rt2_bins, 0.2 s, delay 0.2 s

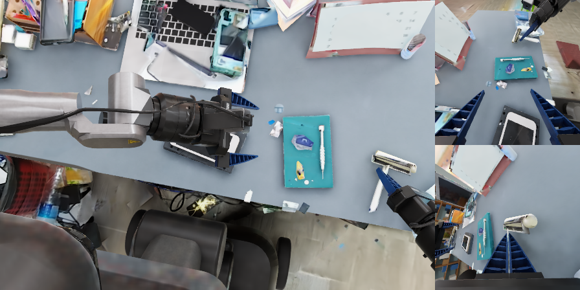R 258 -415 37, 64 51 -58, -5 -72 -69, 2. L 296 -125 97, 11 -78 -62, -99 -14 0, 100. Camera 183 -169 863, 9 15 -98, 17 -98 -13

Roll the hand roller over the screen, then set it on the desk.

0 127 139 145 129 137 130 255 127 152 127 132 130 142 0
